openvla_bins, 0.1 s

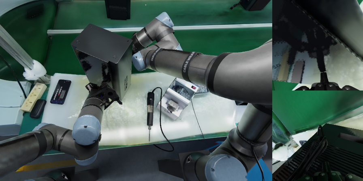R -106 -159 733, -76 45 46, 62 71 34, 1. L -173 -14 671, -10 -43 90, 60 69 40, 0. Camera 753, 5 -45 -89

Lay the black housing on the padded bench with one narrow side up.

129 128 127 127 131 128 1 128 128 127 127 132 128 0
